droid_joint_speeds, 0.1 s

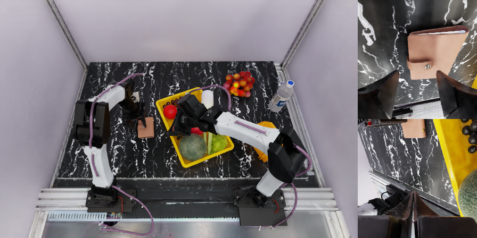R joints 49 95 71 -26 -9 63, 236 61 158, 30 59 -75, -6 -77 -63, 0. L joints -8 115 81 -54 12 -13, 333 221 36, 0 -20 -98, 9 -98 20, 57. Camera -172 14 963, 50 1 -86, 0 -100 -1

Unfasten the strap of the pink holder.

[0.00, 0.00, 0.00, 0.00, 0.00, 0.00, 1.00, 0.00, 0.02, -0.05, 0.08, 0.00, 0.00, 0.36]
